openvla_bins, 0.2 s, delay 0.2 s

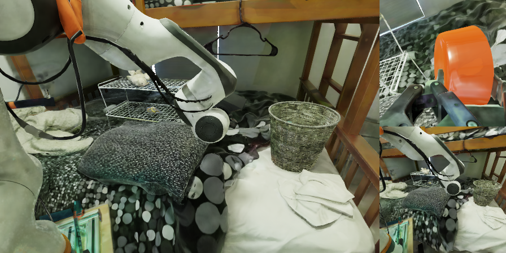R 132 -48 781, 25 -17 96, 88 45 -15, 56. Camera 669, -6 -87 -48

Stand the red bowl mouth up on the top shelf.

113 113 129 124 130 99 49
